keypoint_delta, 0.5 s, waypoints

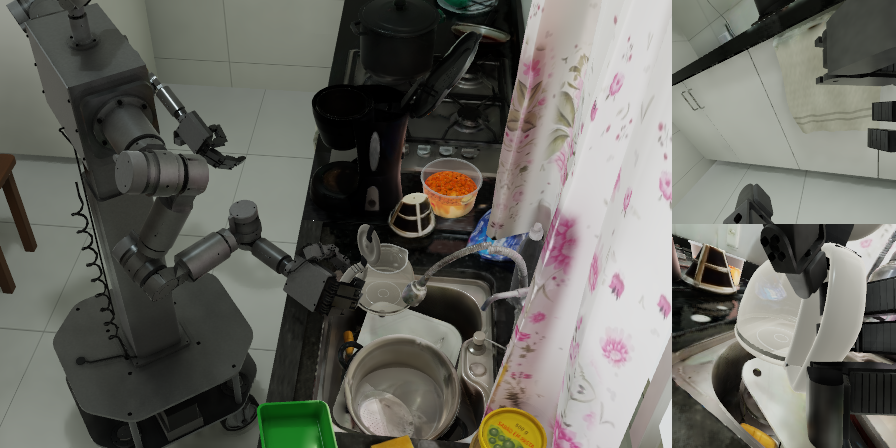R 48 1417 1324, 81 31 50, -38 -36 85, 3, tips -61 -82 122, -58 -87 110, -34 -104 111, -6 -89 60. L -375 1686 2194, 51 47 72, 78 9 -62, 122, tips -62 50 146, -92 188 127, -71 214 122, -11 105 32. Base. Head -40 50. Camera 1516, 0 68 73, 100 0 0

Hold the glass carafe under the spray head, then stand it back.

R492494517489499517491502508t500500500m500500501r500500501 L500500500504500497497499503t501500500i500500500m500500500r500500500 B500500500
